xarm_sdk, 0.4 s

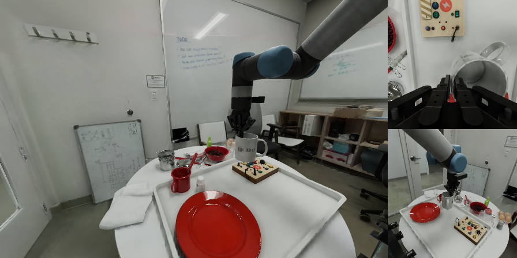R 579 30 253, 0 0 -100, -100 2 0, 6. Camera 225 436 416, 85 -46 -25, -48 -88 -3
arm.set_servo_cartesian([578.6, 30.2, 253.3, 180.0, 0.0, -91.3])
arm.set_gripper_position(63)

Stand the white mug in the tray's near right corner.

arm.set_servo_cartesian([515.8, -93.8, 158.7, 180.0, 0.0, -90.8])
arm.set_gripper_position(0)
